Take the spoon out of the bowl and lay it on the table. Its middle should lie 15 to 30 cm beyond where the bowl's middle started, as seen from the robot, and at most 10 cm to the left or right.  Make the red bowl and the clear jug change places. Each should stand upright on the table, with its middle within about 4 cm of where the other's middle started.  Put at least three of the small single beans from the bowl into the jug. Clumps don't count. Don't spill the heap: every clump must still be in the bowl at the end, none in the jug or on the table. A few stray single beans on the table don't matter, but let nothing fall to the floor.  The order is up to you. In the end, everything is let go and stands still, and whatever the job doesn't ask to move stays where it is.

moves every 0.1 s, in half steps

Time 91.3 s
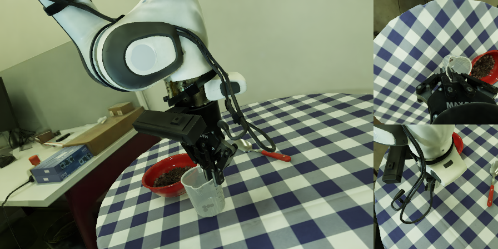C517 R494571362490599506431489571019e442419308

R525506525503502495517
R525504525503502495508
R525504525503502495500
R520506522
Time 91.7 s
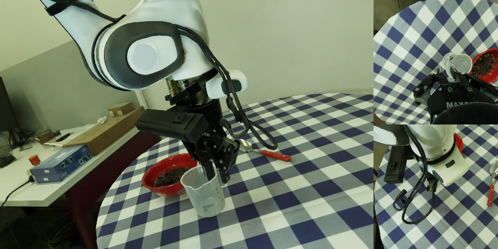C517 R496571363492599507431489571032e442420308

R514508516
R509508509
R505504503
hold
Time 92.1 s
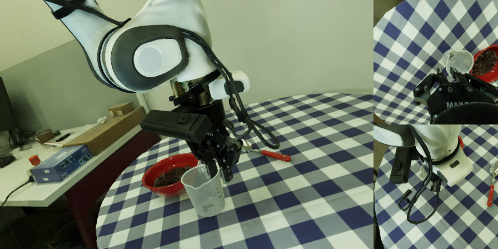C517 R497572365493599508431489572032e444421310

R500498496
R499496497
R497496496
R497496496
R497496496
R496496498
R496496498
R496496498
R496496498
R497496496
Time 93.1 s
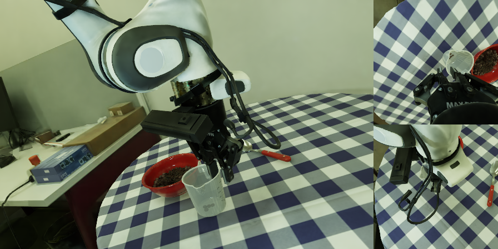C517 R498572365493599508431490572032e444421310

R497496496
R497496496
R497498496
R497498496
hold
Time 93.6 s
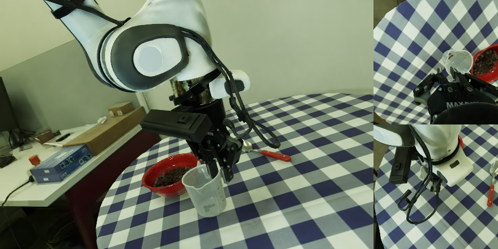C517 R498572365493599508431490572032e443421310

hold
R501482498
R502464496
R504426497
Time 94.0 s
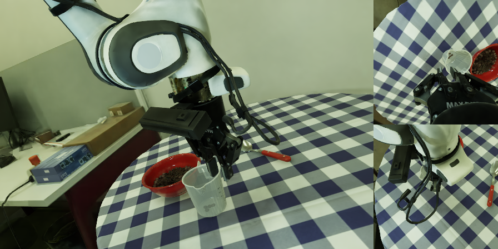C517 R498571365493599508431490572032e443420309

R502394496
R495366513495498497523
R488354527489498494523
R482362538489498492538
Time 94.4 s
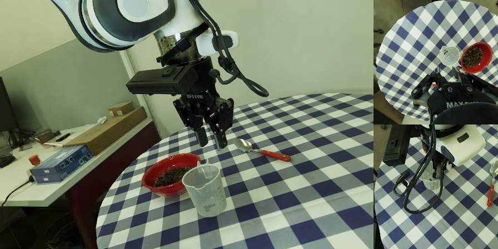C517 R498552368495600507431491572049e433413303

R481376544487498491529
R488402539489500492530
R497422532488500493521
R507448522491500495517
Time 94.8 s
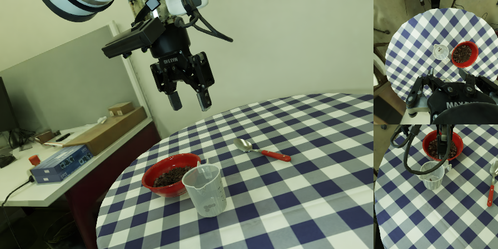C517 R494537374498600504431496572080e425409298

R510464515491500495507
R514482507492500498505
R513492505494500499500
R512498502
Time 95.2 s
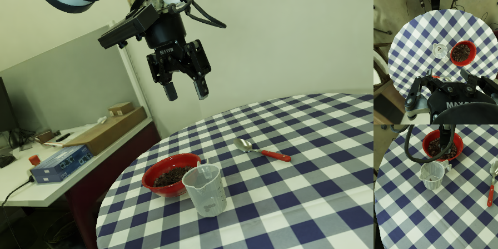C517 R494533375499600502431498572088e424408297

R512500502
R512500502
R512500504
R512502504
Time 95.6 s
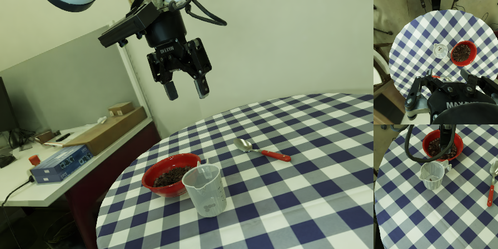C517 R494532375500600501431499572088e424408298

R509504505
R506506506
R504508505
R503506504
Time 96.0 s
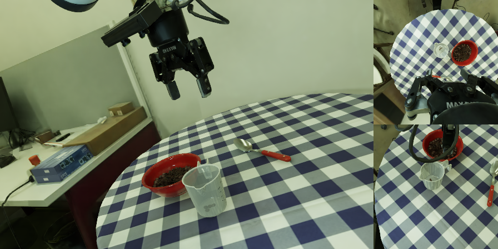C517 R495532376500600500431500572088e425408298

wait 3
R498496499
R498498499
R498498499
R499498497
R499498497
R499498497
R499498497
R499498497
R496498498
R496498498
R496498498
R496498498
hold
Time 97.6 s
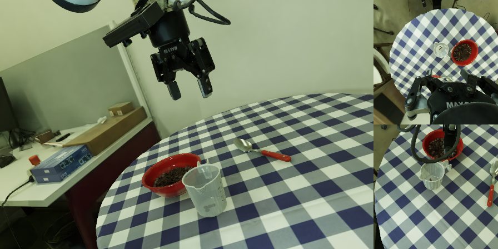C517 R496533376500600500431500572088e425409299

R496500498
R496500498
R496500498
hold
hold
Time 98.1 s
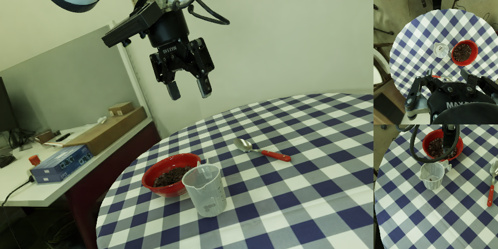C517 R495533376500600500431500572088e425409299

hold
hold
hold
hold
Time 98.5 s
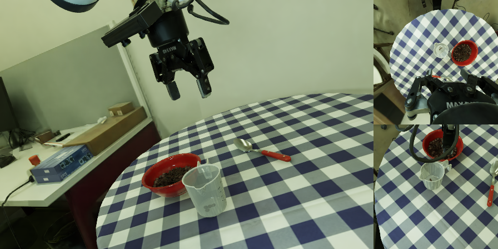C517 R495532376500600500431500572088e425408298

done
